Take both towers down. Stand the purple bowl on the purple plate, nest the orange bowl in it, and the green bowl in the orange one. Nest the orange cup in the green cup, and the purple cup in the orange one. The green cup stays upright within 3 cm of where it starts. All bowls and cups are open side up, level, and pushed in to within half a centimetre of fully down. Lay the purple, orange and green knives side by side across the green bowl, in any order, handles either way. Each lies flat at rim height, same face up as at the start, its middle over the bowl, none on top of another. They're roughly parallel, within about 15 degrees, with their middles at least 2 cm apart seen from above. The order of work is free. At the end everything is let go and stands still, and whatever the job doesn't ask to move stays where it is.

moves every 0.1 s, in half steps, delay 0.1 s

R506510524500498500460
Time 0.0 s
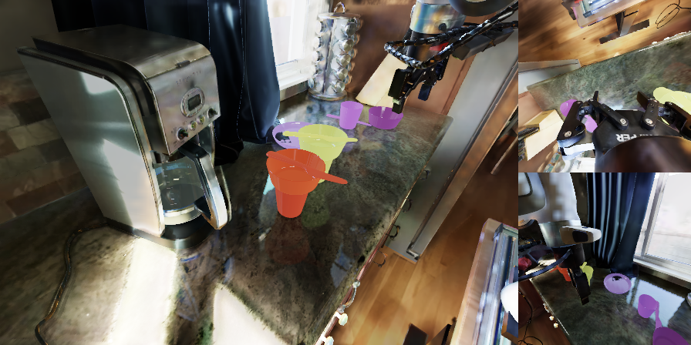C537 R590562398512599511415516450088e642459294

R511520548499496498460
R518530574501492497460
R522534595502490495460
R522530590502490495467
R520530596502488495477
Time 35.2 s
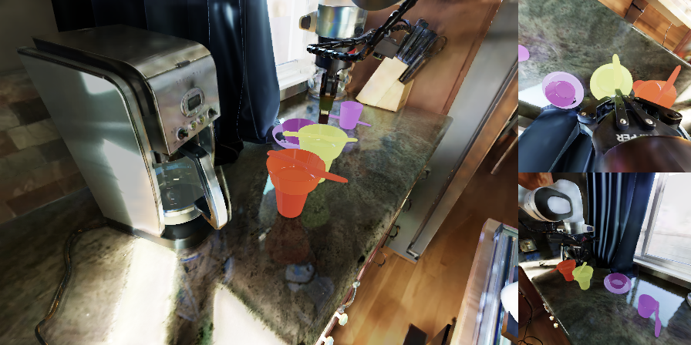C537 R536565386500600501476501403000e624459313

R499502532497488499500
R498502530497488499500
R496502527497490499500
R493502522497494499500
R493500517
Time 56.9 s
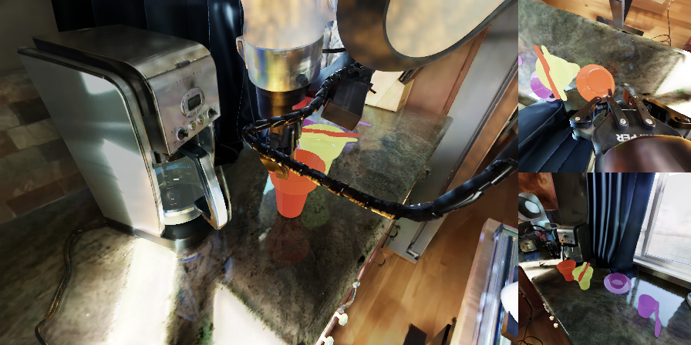C537 R511566341509597522462524411032e616460307

R503498501
R502498499
R502498499
R502498499
R503498501
R503498501
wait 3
R504502500
R504502500
R506516504
R505526506
R505530509
R500532509
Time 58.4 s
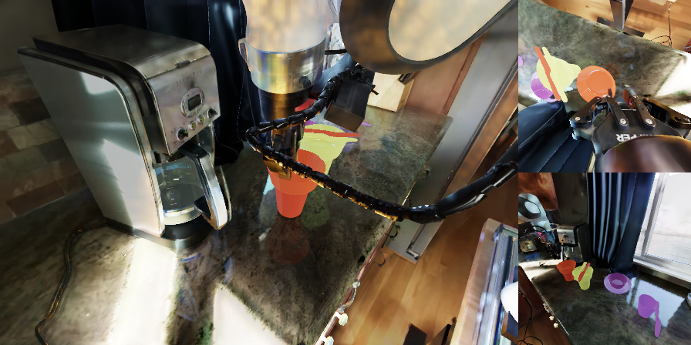C537 R513568342510597522463525411032e616460307

R493530508
R490530507
R488530506
R488532506
R488532506
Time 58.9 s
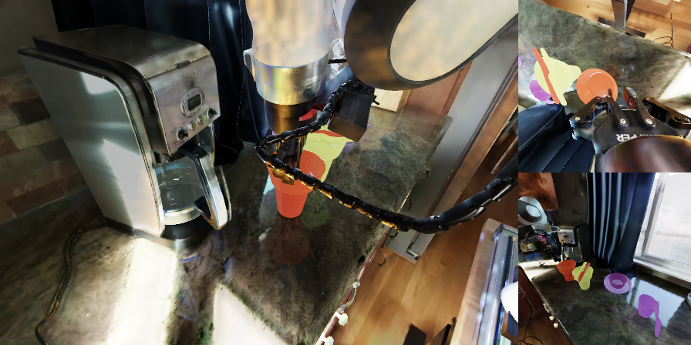C537 R514571343511597523464525410032e616460308

R486528507
R485522506
R484518504
R484514504
R484514504
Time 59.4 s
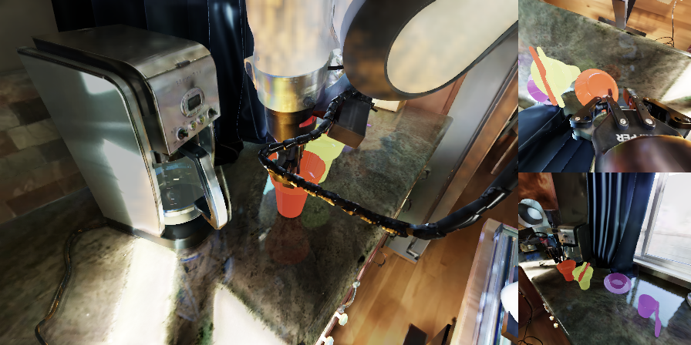C537 R514573343511597523464525410032e615460308

R487512502
R492510502
R493504499
R495500498
R496496497
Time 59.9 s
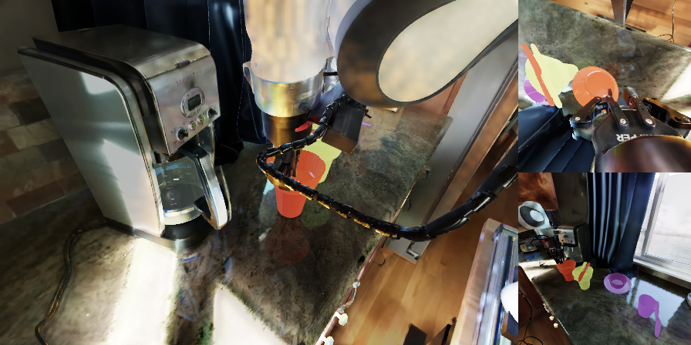C537 R513575344509597522463524410032e614460309

R497496499
R498496501
R498496501
R498496501
hold
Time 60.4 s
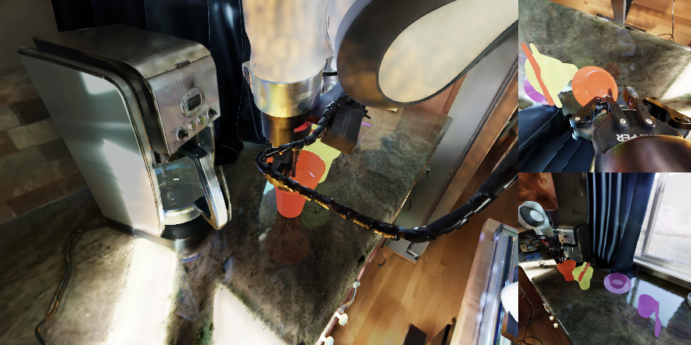C537 R512575343509597522462524410032e614460309

hold
hold
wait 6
R503500501499500498468
R502500499500500500468
R500498500500500500470
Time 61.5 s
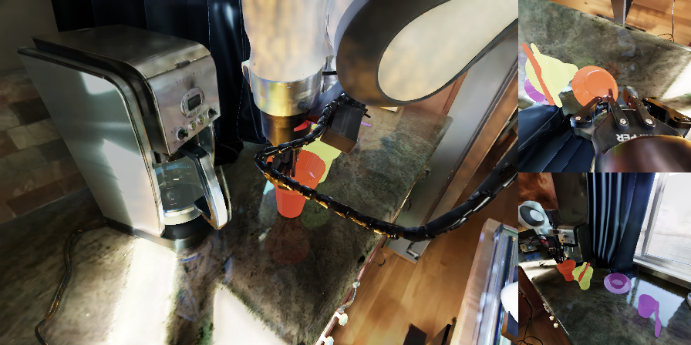C537 R513575343509597522462524411025e614460309

R500498500500500500480
R500498500500500500490
hold
R501472502
R501446502
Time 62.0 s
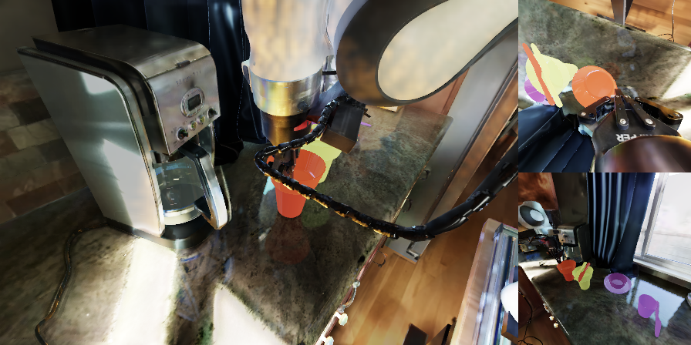C537 R513575344510597522462524411002e614460309

R502414513
R506392521
R514390540
R518396556
R520420570494498501498
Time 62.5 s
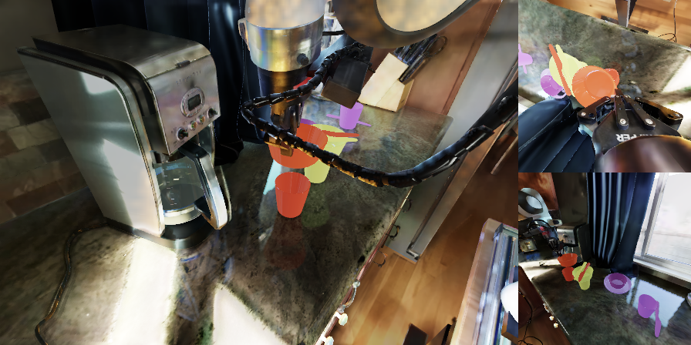C537 R513558350510596525462527412002e618459308

R521442577492498502498
R516464562492498502498
R516478562492498502498
R513482565492498502498
R510488555494498501498
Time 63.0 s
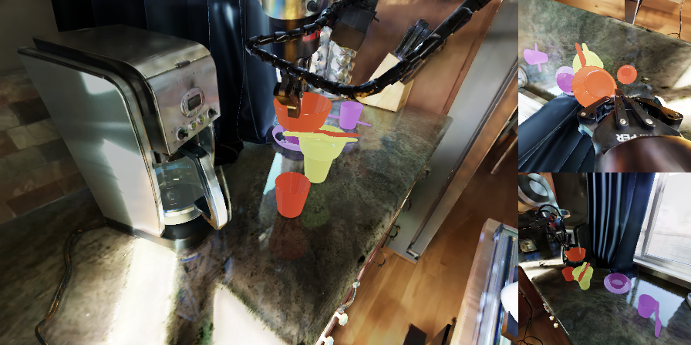C537 R516550364510596525462527411002e620459308

R509492565494498501498
R508500572494498501498
R504502565495498503498
R504508574
R501512580
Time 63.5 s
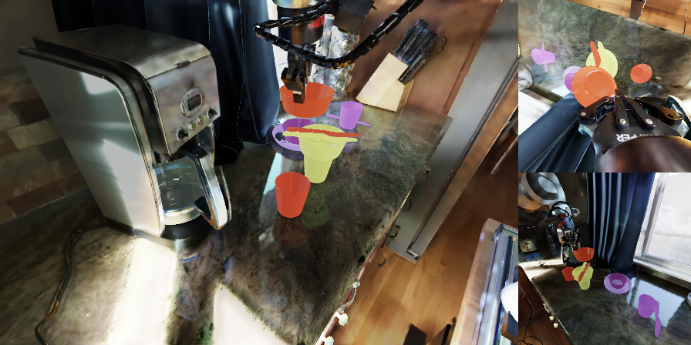C537 R520548377511597524461526411002e619459311

R497512573497496504498
R496518581
R496522585
R496520576
R497526582
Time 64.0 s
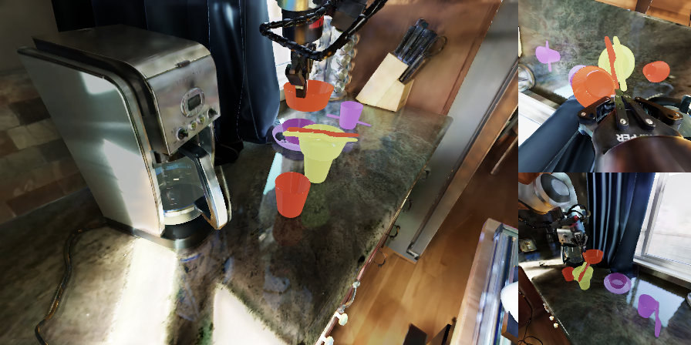C537 R523551391511597522461525411002e616460316

R497528587
R495526577
R496532581
R496538585
R495534574
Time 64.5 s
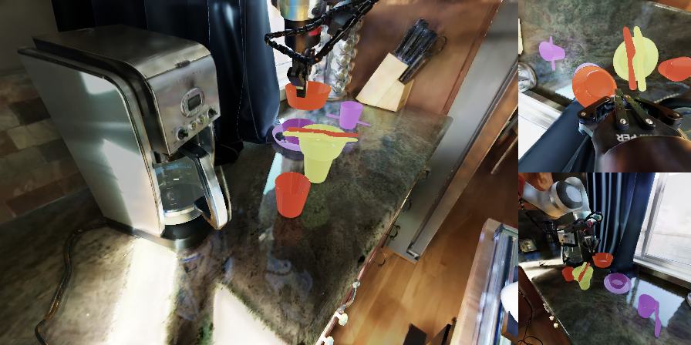C537 R525556405511597522461524411002e612462322

R497542578
R496546581
R495542570
R495550570
R493552564
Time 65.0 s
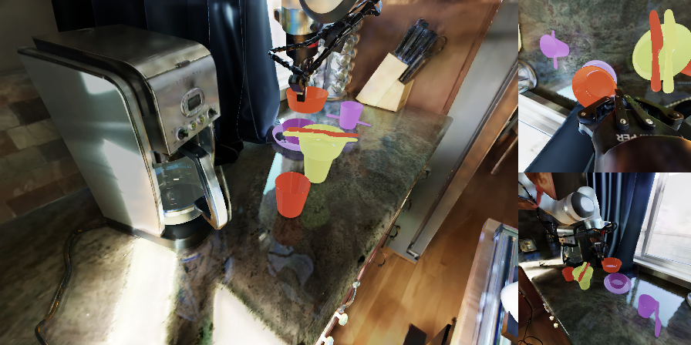C537 R527564417511597521461524411002e608465329

R493552560
R492538545
R491536534
R490532528502496504498
R491530522504496503498
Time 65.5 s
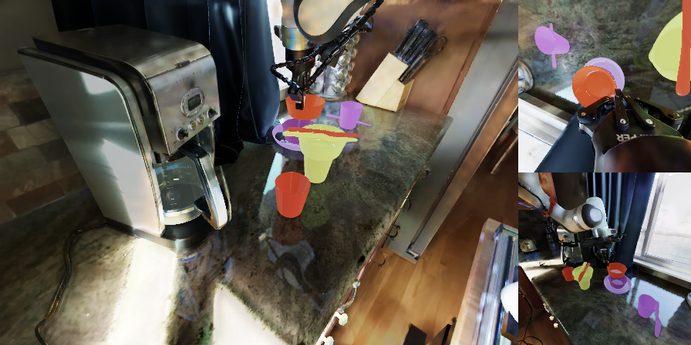C537 R528572425511597521461523411002e605469335

R491528522504496503498
R492524520504496503498
R491522518504496503498
R491520518505496504498
R491518518503496505498
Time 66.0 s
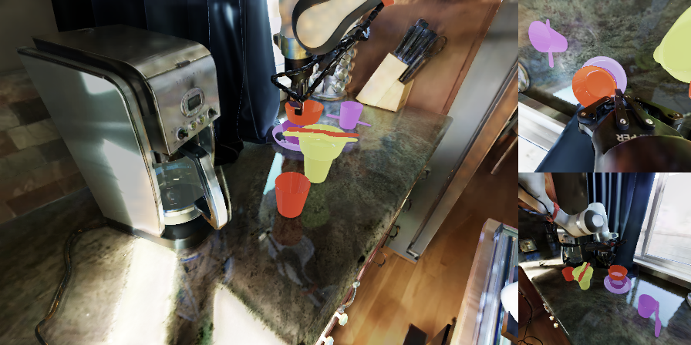C537 R528577426512597521462524411002e603470337

R494518519
R495514516
R495508512
R494504510
R493502508
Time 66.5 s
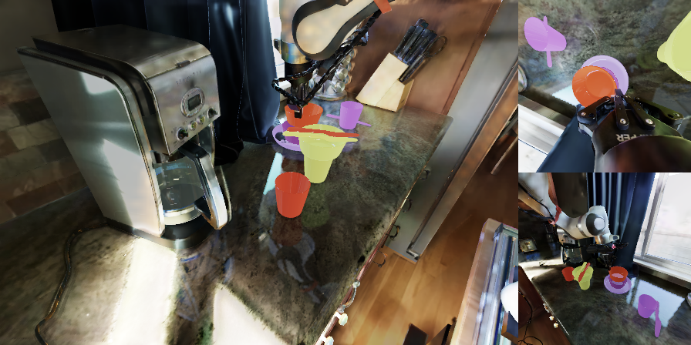C537 R528580428511597521461523411002e602471339

R493500508
R493500508
R495502507
R497504504
hold
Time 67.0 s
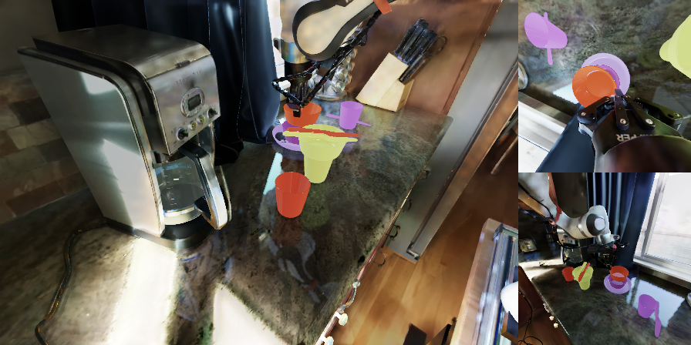C537 R527579429509597522462524410002e602471339

R498502496
R499500494
R499500494
R500500496
hold
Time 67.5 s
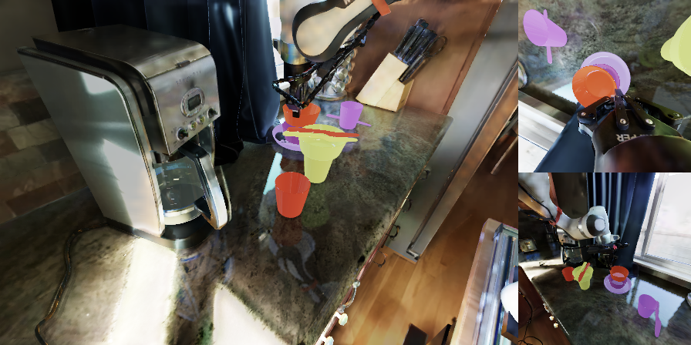C537 R527580429509597522463524410002e602472339

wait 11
R501518497
R500534496
R500542496
R500546500
R498542505
